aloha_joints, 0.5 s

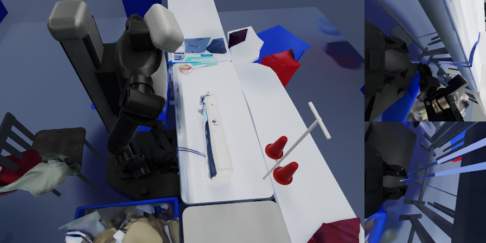R joints 27 -9 21 -53 -4 -22 -5, 127 -166 -237, 64 16 -75, 25 -97 0, 24. L joints 41 2 -20 -83 -37 -5 -15, 71 -45 -153, 40 -59 -71, -83 -56 0, 51. Camera 95 -715 1111, 6 56 -82, 99 -11 0
[0.711, 0.032, -0.355, -1.445, -0.639, -0.095, -0.264, 0.55, 0.473, -0.161, 0.360, -0.926, -0.065, -0.389, -0.088, 0.26]

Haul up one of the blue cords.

[0.711, 0.032, -0.355, -1.445, -0.639, -0.095, -0.264, 0.55, 0.380, -0.169, 0.457, -0.800, -0.137, -0.437, -0.117, 0.00]
